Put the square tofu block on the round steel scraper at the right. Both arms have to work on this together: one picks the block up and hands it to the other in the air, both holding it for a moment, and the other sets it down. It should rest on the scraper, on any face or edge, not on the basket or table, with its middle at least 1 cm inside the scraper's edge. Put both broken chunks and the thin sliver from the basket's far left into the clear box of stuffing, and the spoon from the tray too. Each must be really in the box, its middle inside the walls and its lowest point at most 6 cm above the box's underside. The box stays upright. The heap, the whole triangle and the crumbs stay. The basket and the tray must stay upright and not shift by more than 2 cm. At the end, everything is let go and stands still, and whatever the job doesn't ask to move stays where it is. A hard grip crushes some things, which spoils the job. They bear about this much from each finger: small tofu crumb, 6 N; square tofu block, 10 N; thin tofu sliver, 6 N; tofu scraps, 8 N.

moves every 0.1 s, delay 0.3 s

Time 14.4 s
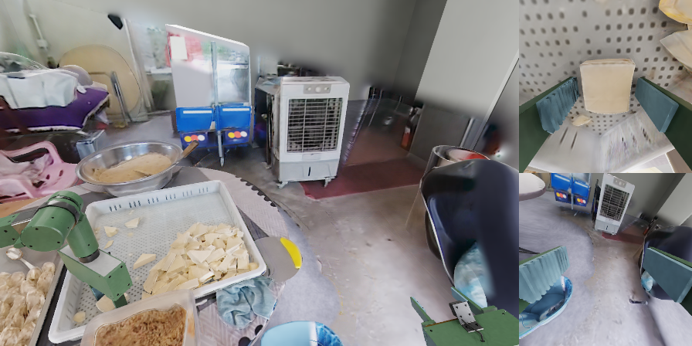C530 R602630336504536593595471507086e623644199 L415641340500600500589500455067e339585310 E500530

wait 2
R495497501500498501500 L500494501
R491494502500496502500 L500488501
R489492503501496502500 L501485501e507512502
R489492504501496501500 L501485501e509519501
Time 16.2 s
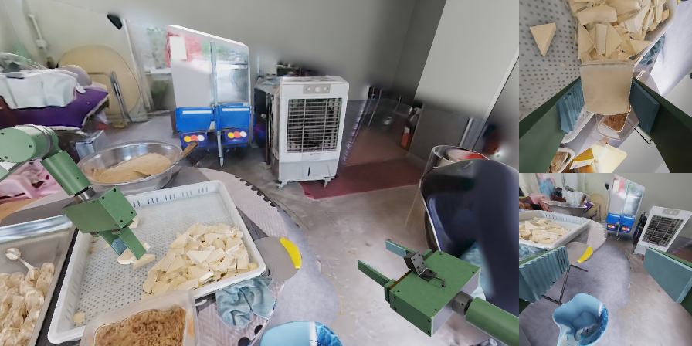C530 R564604347450525583584489554086e635646241 L433608349545589488582454467048e345587314 E500530

R457470511502484507500 L525470513495496482500
R457470510502483507500 L525470513495497482500
R457469510502483508500 L525470514495497482500
R458470510502484507500 L524470513495497482500
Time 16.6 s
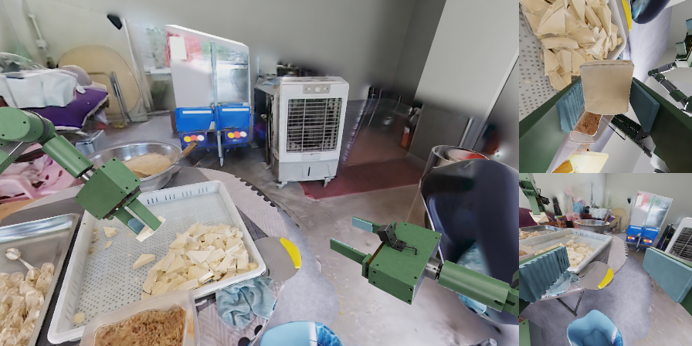C530 R548594351432518571571494570086e631645259 L442596354565574485570434474048e349589315 E500530

R456470510502484507500 L524469513495497482500
R458470509502484507500 L524470513495497483500
R458470511502484508500 L524471513495497482500
R457470509502484508500 L524470513495497482500
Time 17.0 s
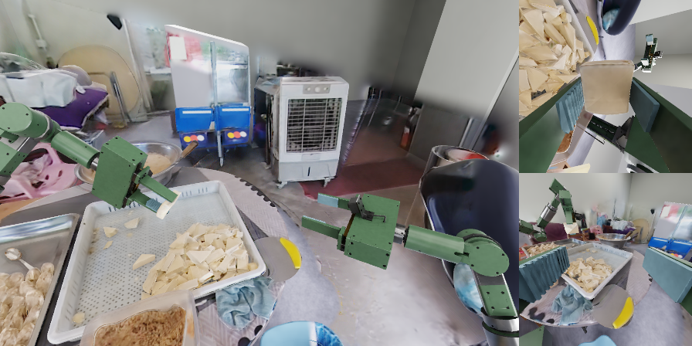C530 R528580357414507550550499587086e620642280 L454582361585550483548414484048e355594317 E500530

R457470509501483507500 L524470513494497482500
R465475507501486506500 L520475511495497485500
R471479505501489505500 L516480509497498488500
R485489502501494502500 L508490504498499494500
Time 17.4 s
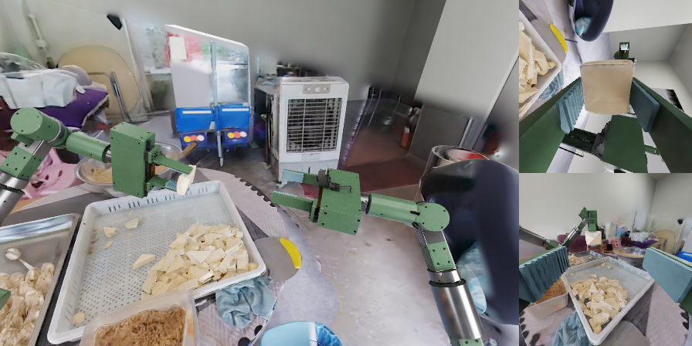C530 R512570361405496531531500595086e607637293 L463570366595528484527404492048e362600319 E500530

R496496500 L502498500
hold
hold
hold
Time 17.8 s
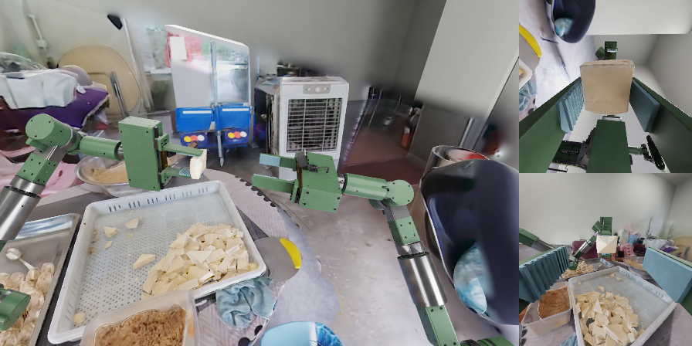C530 R500561364402490515515500599086e595630303 L470562369599510486510401499048e369604320 E500530

R481500505499500501500e487498503
R437500513e458491508
R404500511e437483511
R416500502e447484507
R461500497e476492502
R492499498
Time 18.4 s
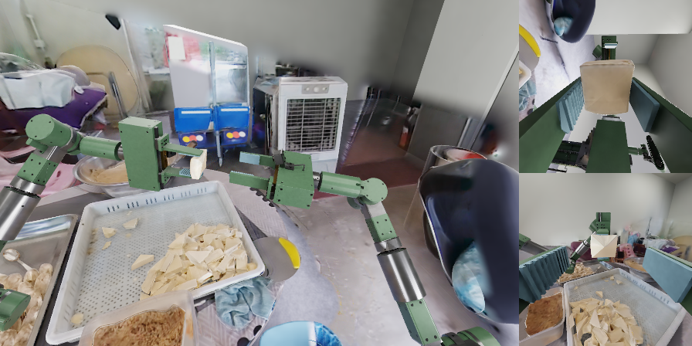C530 R489562368402489515515501599086e588629305 L470562369599510486510401499048e369604320 E500530

hold
hold
hold
R500500500501500499463
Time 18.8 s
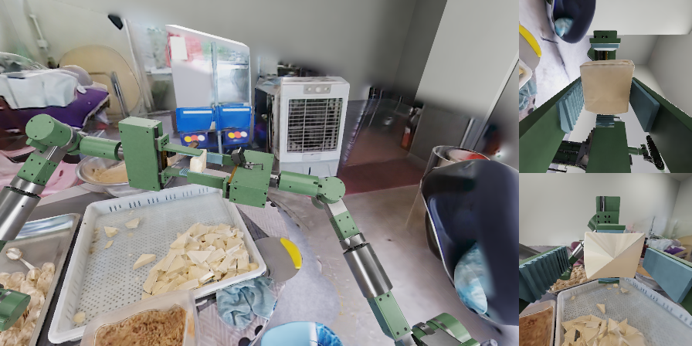C530 R468562368402489514514501599086e575625307 L470562369599510486510401499048e369604320 E500530

R501500500501500499463
R501500500500500500479
R500500500500500500495
hold
hold
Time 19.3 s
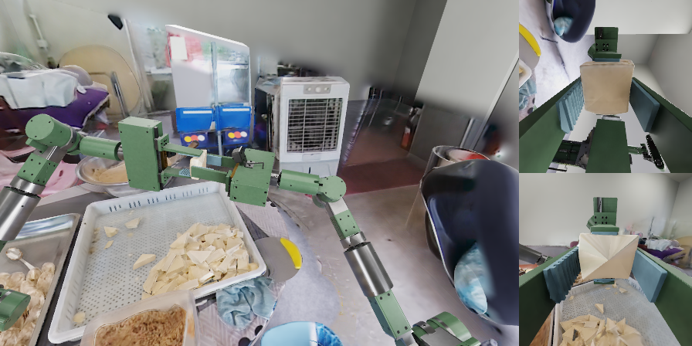C530 R468562369402490515515500599054e576624307 L470562369598510486510401499048e369604320 E500530

hold
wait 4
L500500500500500500522
L500500501500500500522
L500500500500500500509
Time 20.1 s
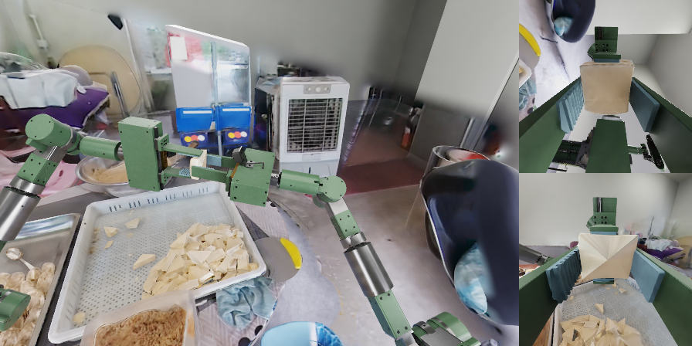C530 R468562369402489515515500599051e576624307 L470562369598510486510401499048e369604320 E500530

hold
hold
hold
L495499500
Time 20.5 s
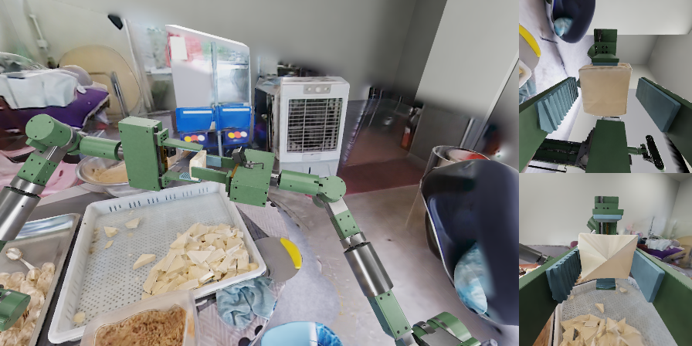C530 R468562369402490515515500599051e576625307 L470562369599510486510400499069e369604320 E500530

L489499501
L480490503
L473481503
L473478503501500500465
L474480503500500500465
L486488502500500500480
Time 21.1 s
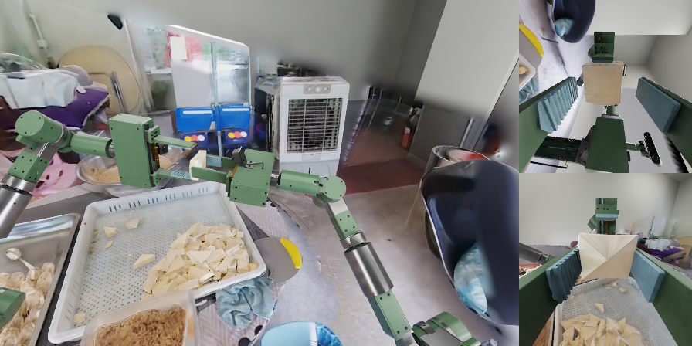C530 R468562369402490515515500599051e576625307 L464559370599510486510400499069e366603319 E500530

L496496501500500500495
hold
hold
hold
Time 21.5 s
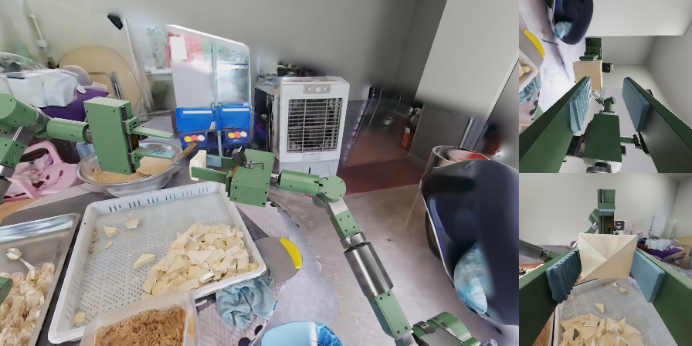C530 R468562369402490515515500599051e576624307 L456552371599510487510400499036e362597320 E500530

R500503501500500499500e500499501
R500510503502500495500e499498502
R500520506505500489500e498495504
R502530510507500485500e497493505
R506538513508500481500e497492506
R511546516508500477500e496490508
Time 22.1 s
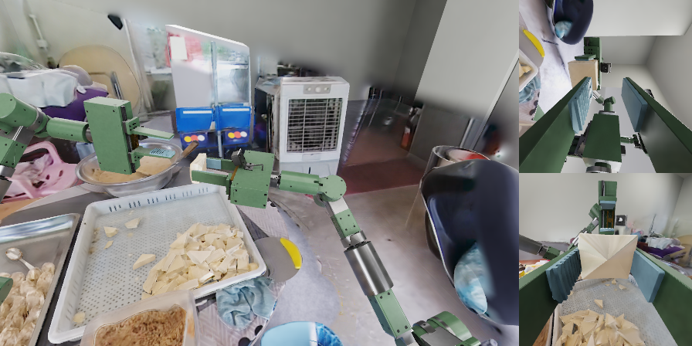C530 R468566370401495514514497599051e575624308 L456552371599510487510400499035e362597320 E500530

R518550518507500474500e496488509
R527553518505500472500e495487509
R535554517503499471500e495486509
R541552514500498471500e495486509
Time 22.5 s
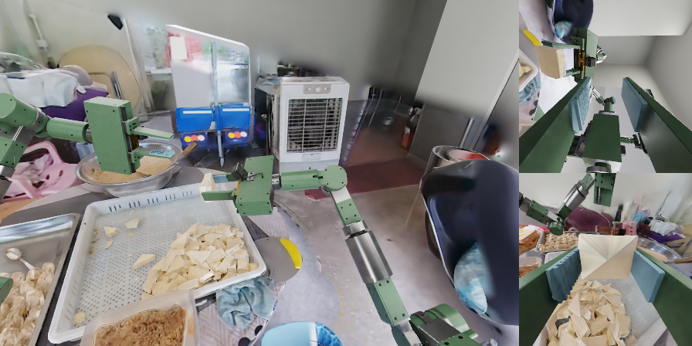C530 R472584375404525515511482598051e574620311 L456552371599510487510400499035e362597320 E500530

R547547510497498472500e495485509
R551541505495499473500e496486508
R551534500493499475500e496487507
R547525495492498479500e496488506
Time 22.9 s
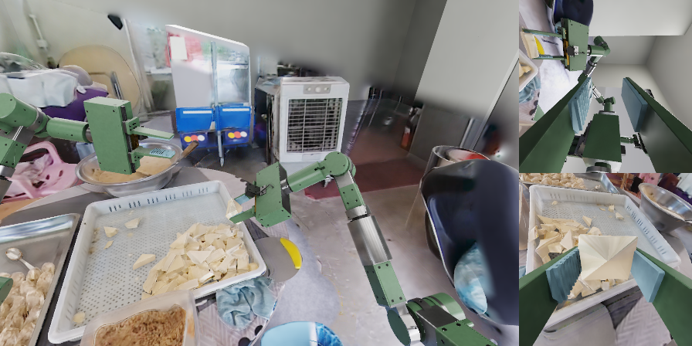C530 R488607381423563514499478598051e572614314 L456552371599510487510400499035e362597320 E500530

R542518492492499482500e497490505
R535512492493499486500e497492504
R526507493494499490500e498494503
R514503495496500494500e499496502
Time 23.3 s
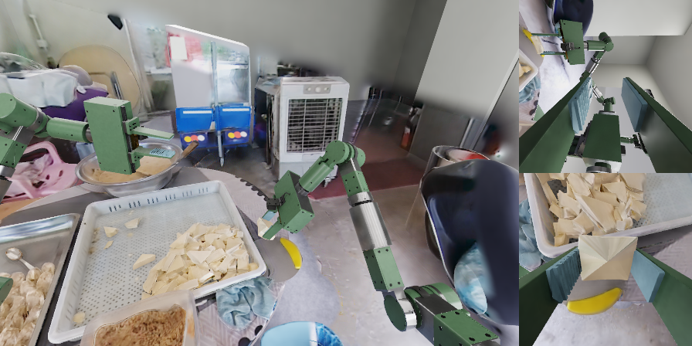C530 R507620381447585505491489599051e571609317 L456552371599510487510400499035e362597320 E500530

R505501498e499499501
hold
hold
hold
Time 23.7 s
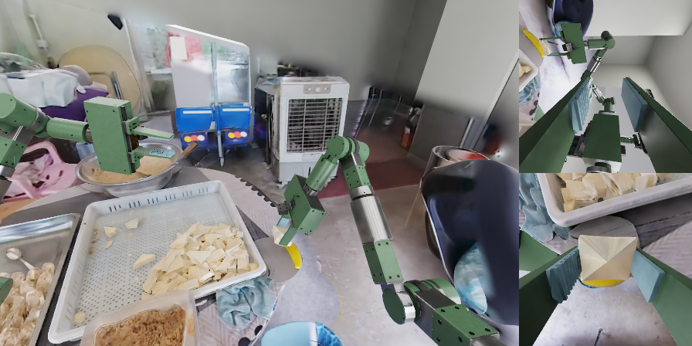C530 R518623377461592496490500599051e570607319 L456552371599510487510400499035e362597320 E500530

hold
R497511499500500494500e495500499
R493534497502500480500e485498497
R494546497504500470500e477497495
R499535498504499475500e480496496
R500513500502499489500e491498498
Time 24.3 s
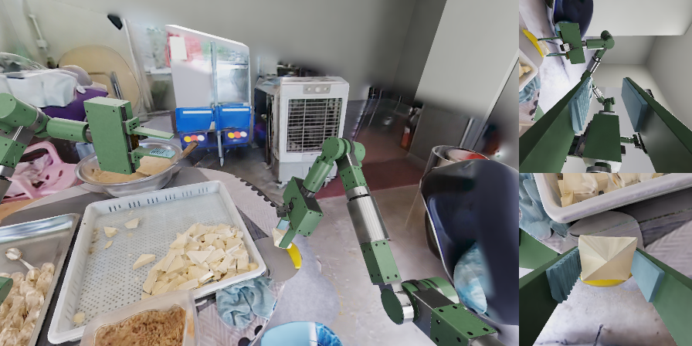C530 R518628377469595496490501599051e568606318 L456552371599510487510400499035e362597320 E500530

hold
hold
hold
hold
